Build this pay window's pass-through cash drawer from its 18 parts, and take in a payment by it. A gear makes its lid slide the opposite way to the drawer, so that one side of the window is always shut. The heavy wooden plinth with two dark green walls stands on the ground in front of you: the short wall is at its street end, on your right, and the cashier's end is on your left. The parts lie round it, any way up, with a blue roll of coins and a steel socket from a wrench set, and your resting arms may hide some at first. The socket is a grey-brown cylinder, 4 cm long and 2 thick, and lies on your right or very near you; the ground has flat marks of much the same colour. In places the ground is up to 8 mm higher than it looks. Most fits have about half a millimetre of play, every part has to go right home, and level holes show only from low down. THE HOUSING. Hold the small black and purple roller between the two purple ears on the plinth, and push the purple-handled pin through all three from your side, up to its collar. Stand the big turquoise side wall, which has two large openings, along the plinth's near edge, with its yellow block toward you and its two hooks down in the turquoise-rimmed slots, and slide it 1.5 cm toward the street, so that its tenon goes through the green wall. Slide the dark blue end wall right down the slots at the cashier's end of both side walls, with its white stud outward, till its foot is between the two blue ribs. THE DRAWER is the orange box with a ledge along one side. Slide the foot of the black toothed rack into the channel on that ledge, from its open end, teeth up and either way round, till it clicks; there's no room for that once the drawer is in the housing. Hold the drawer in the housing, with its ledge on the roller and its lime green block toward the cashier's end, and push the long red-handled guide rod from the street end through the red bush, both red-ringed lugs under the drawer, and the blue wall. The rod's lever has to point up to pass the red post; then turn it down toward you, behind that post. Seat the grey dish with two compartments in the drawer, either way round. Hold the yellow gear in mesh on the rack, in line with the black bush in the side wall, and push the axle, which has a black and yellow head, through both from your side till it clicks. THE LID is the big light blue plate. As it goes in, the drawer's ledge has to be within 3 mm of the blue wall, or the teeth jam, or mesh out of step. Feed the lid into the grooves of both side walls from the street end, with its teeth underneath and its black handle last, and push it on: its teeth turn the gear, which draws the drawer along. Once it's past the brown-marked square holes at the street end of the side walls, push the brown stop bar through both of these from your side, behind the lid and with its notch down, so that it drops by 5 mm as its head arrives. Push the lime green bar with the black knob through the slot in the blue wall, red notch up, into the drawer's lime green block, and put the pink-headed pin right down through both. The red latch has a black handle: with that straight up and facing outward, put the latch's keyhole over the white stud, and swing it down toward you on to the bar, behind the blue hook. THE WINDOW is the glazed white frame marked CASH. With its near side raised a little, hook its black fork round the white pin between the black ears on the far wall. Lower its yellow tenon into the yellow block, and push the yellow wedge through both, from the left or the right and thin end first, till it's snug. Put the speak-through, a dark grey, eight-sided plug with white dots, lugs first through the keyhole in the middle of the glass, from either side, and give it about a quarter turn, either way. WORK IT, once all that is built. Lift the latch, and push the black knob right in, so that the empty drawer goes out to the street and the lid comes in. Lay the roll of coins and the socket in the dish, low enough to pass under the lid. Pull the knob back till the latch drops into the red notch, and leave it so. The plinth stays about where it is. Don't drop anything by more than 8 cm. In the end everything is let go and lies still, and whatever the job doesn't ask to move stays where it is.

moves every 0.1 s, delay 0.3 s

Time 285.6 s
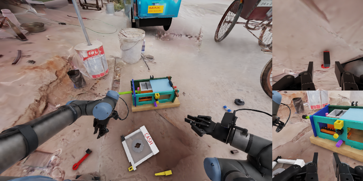C549 R565623309434538564574517566027 L427666296457575450574498433038

hold
hold
hold
L496506496500501499500
